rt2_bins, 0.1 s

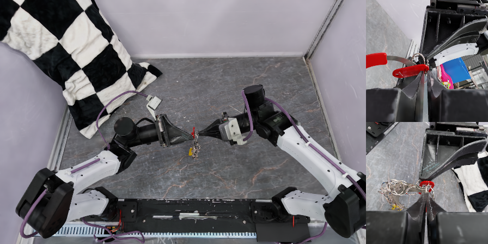R 190 -27 260, -22 95 -22, 76 31 58, 1. L 186 16 251, 21 -97 9, -56 -4 83, 3. Camera -164 9 963, 49 3 -87, 1 -100 -3

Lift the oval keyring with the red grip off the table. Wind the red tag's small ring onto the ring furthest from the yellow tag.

0 128 128 128 128 128 128 255 128 128 128 128 128 128 255
